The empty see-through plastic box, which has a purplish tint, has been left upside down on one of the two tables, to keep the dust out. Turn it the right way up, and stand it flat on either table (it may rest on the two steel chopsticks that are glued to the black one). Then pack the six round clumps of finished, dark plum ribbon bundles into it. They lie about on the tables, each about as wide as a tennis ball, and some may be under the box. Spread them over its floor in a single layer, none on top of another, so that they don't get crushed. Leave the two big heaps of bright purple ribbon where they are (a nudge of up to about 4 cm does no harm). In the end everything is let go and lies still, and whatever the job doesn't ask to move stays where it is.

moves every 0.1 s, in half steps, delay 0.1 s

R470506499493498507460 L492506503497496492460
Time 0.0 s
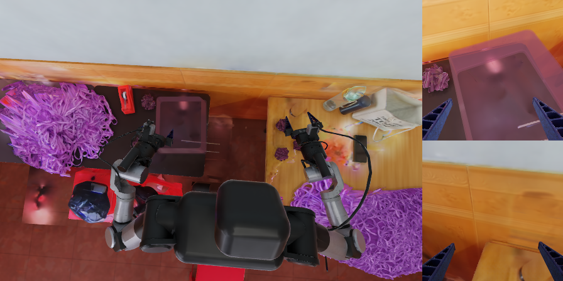C585 R601733307482529594598497520104e623697176 L441735293528560575594499466103e413706179

R440512500488498515460 L487510505492492485460
R402512502482496524460 L477514509490488477460
R383518500479494528460 L473518511487488471460
R367516498478490535460 L463522512484484467460
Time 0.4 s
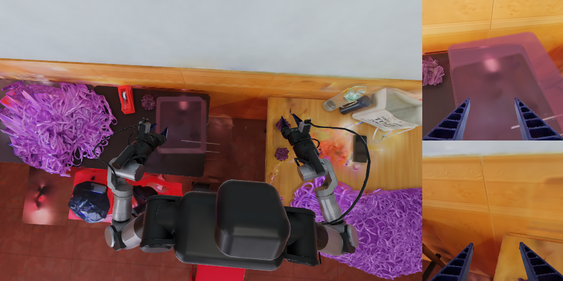C585 R588737306477537590597511520050e620702180 L439737294532560573595484472049e412706180

R363522494476488537460 L461524514482482464460
R363522496476488537475 L459526514482482462474
R363524494476490537492 L459524514482482464492
R365524494476490535500 L459524512482482464500
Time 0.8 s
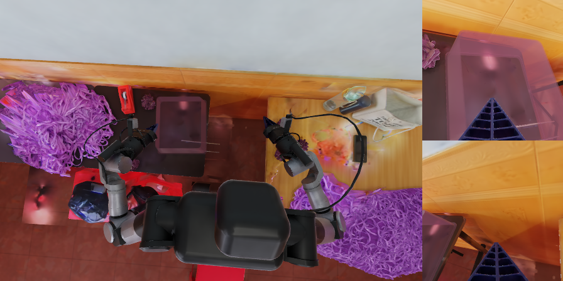C585 R560742305460544580589540522000e614710189 L432742296540559570589456487000e410707185

R364526492474490535500 L461524512482482462500
R366524492474490535500 L459526510482482462500
R364524490474490535500 L461524512482482462500
R370522492473490533500 L465522510484482467500
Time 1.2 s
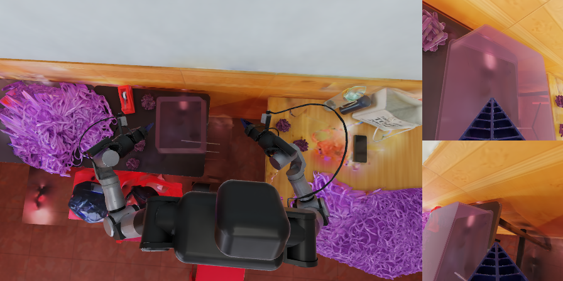C585 R532746304443545569573566518000e604719199 L425747298548556567573432504000e409708191

R374522491473492533500 L469518509487484471500
R390518492479494526500 L475516507489488473500
R405516492480494522500 L477514507490490477500
R429510495486496518500 L482510504492492483500
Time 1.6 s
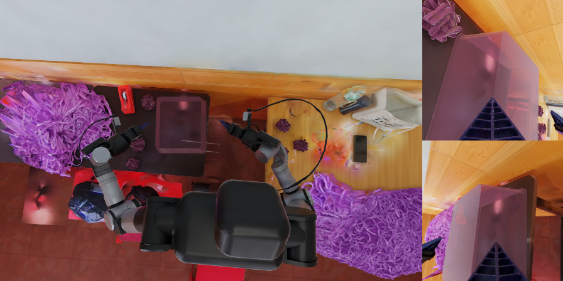C585 R508750302430542558556582509000e592724207 L419750300553552568556419518000e409709196

R447508496489496513500 L486508503495494487500
R474506497493498507500 L492504503497496492500
R492502499 L496500502
hold
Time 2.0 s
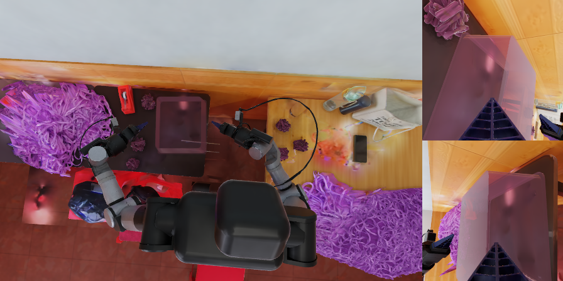C585 R499751301426540553550587504000e587725210 L417752300554550568549416523000e409709199

hold
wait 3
R498518500500500496500 L502516500496506498500
R496536498499500494500 L502534500494510497500
R492556497499500492500 L508554499491516493500
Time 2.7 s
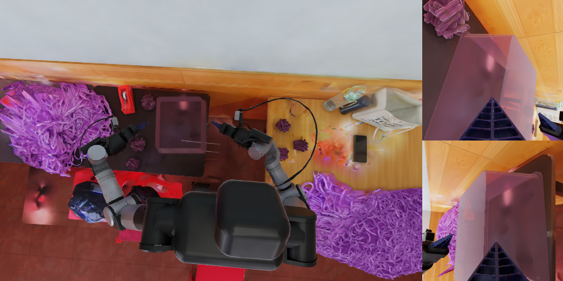C585 R498754301426542553551586504000e586725210 L417754300557550565549416522000e408709203

R490566497497500490500 L512566497489520489500
R479562494497498494500e496496519 L518560498491514491500
R470550497498494500500e501494528 L524550499493506495500
R467538495498492502500 L530534497
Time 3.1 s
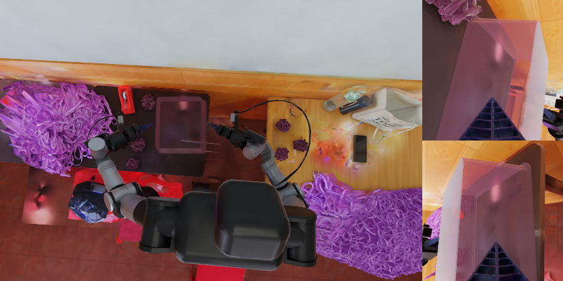C585 R495765300427545552554584503000e584725211 L419765300565550556547414522000e409708213

R470524499500494504500 L532520499
R476508497 L526508495
R483502496e501496514 L521502492
R483498496e503496514 L519498492
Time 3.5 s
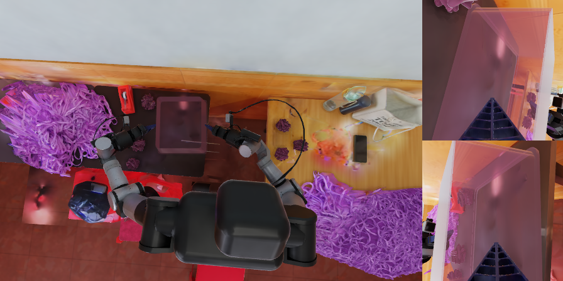C585 R489769300425543550552585505000e583725215 L424768300566551556547414523000e411711213

R481494494 L523498493
R481494492 L523500491
R481492490 L521502492
R483492490 L521502494500506496500
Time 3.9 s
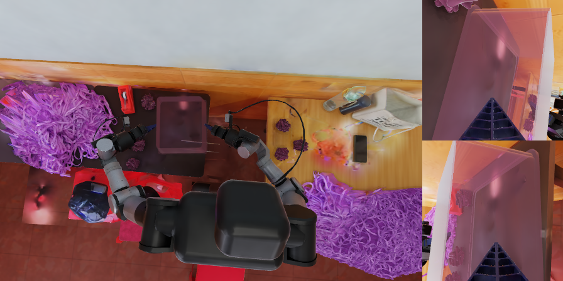C585 R489769300426544551554584505000e583724216 L425767300564552557548415523000e411711210

R483492490 L521502494500506496500
R483494490 L521502494
R483494490 L521502494
R483494490 L521502494
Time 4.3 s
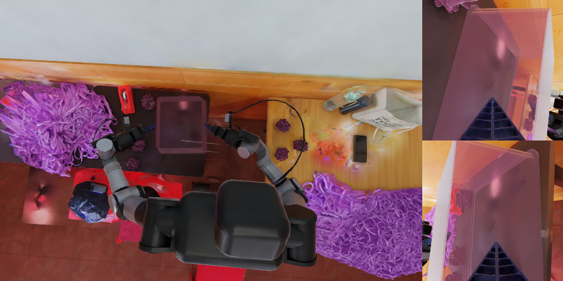C585 R489769300426544551554584505000e583724216 L425767300564551557547415523000e411711210

R483494490 L521502492
R481492488 L525500491
R474490487 L531498489
R470484487496496504500 L533494490498504496500
R470480487492496505500 L533490492495504492500
R470470487491496507500e504492522 L534482494493506489500
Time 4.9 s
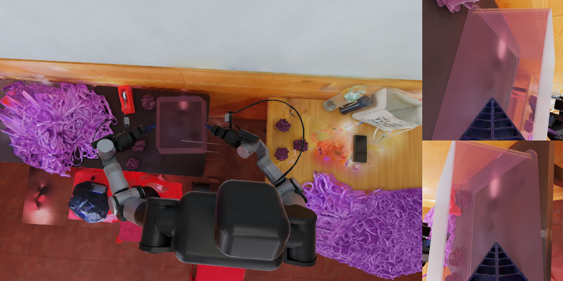C585 R489769300427546550554584503000e583724217 L425767299563553557547416526000e411711209

R468462487491494511500e511490525 L534474494491506489500
R467450489491494513500 L534466496489506487500
R467444491487494513500 L533464492486506485500
R469434495486496516500 L535462492486506485500
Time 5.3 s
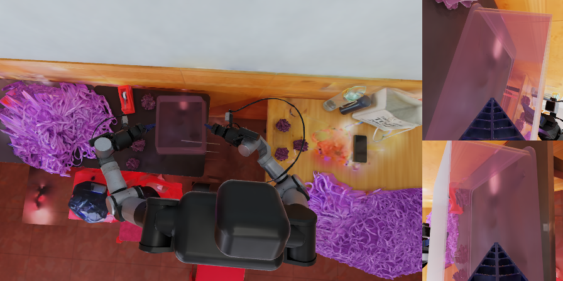C585 R489766300425548545551586494000e585722220 L425762300565553554541415534000e409709209

R472430497486496516500 L537458492486506485500
R471434495488496515500e507486529 L537462492486506485500
R471438495491496513500e507486527 L535466492489508487500
R469456489497494510500 L533480492495508490500
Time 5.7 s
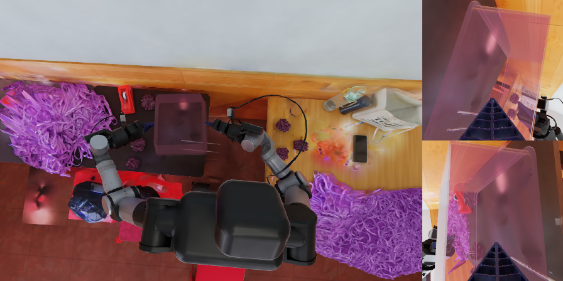C585 R490759301423549542547587486000e587721224 L425756300567554551535417543000e407707210

R466468485499494508500 L533490492499508494500
R468472487501496508500 L533496490499508494500
R470472487501496508500 L533496492499508494500
R468472487501494508500 L533496492499508494500
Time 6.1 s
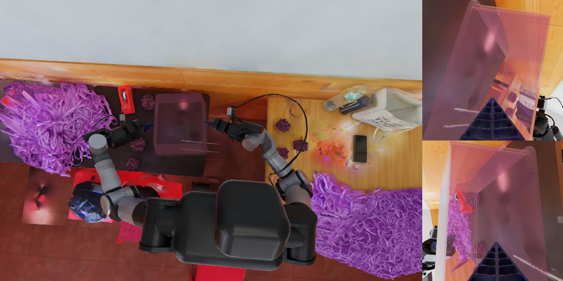C585 R490758301423549541547587484000e588720225 L425754300567554550534417544000e406706210

R468472487501494508500 L533496492501508494500
R468472487501496508500 L533496492501510494500
R468472487501496510500 L533496490501510494500
R468472487501494510500 L531496491499508494500
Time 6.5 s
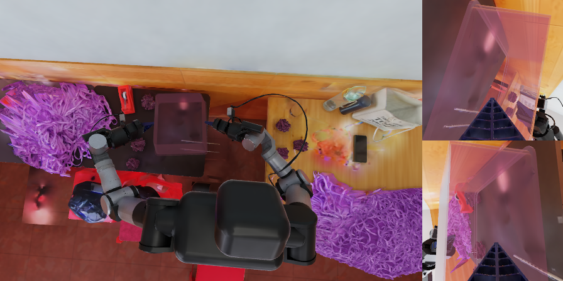C585 R490758302423549541547587485000e588720225 L425754300567554551535417543000e406706210

R468474485501496508500 L531496491499508494500
R468474487501496508500 L533496492499508494500
R468474485501494508500 L531496493499508494500
R468474485501494508500 L531496493499508494500
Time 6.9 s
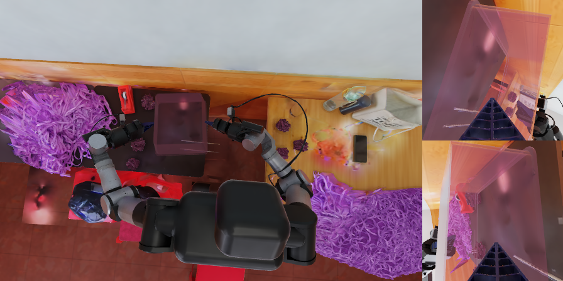C585 R490757302423549541547587485000e588720225 L425754300567554550534417544000e406706210

R468474485501496508500 L531496493499508494500
R468474485501496508500 L531496493499508494500
R470464487495496511500 L533486490495508490500
R471452489489496511500 L535474490489506489500
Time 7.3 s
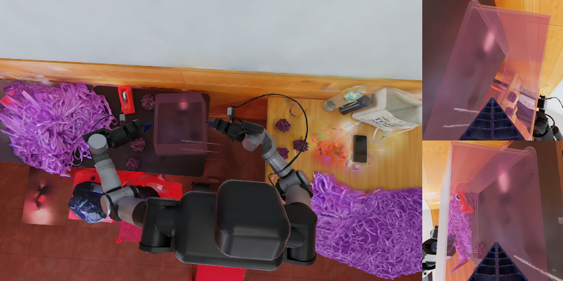C585 R490757301423549541547587484000e588719225 L426754300567554550534417544000e406706211

R473436495485498514500 L535462490485504488500
R473430495485498514500 L537458488482504486500
R473430495481498514500 L537458486478504484500
R475428495477500514500 L537456488476502482500
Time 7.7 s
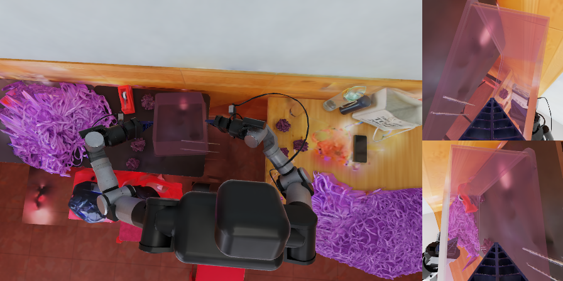C585 R490751302422551536543586472000e588718229 L426747299569556546526421556000e404703211

R477430494473502513500 L539456488474500483500
R477434492471502511500 L539460486470500483500
R477438492471504509500 L539464486470498483500
R479444490469506509500 L539468488470496483500
